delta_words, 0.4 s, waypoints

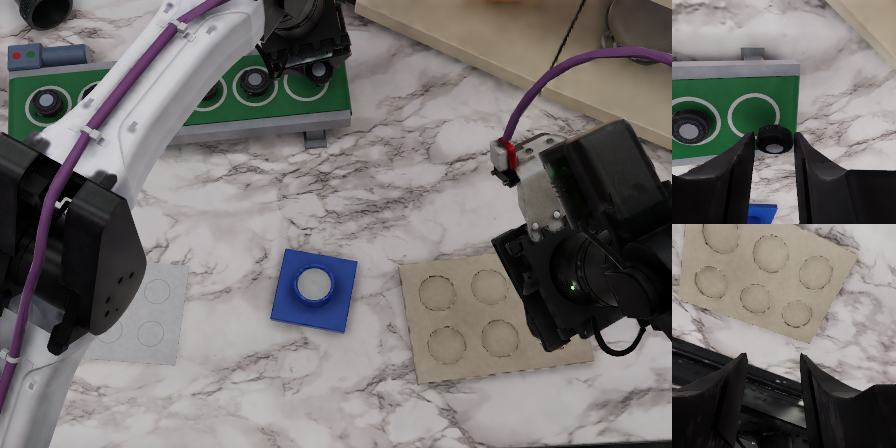R 203 736 200, -16 95 28, 87 0 49, 44. L -11 758 467, 13 90 42, 97 -21 14, 28. Camera 853, 1 94 35, 100 -1 0

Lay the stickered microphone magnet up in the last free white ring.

R open 1 L left 11 down 1 near 1 tipnear 1 ccw 3 tipleft 2 close 28
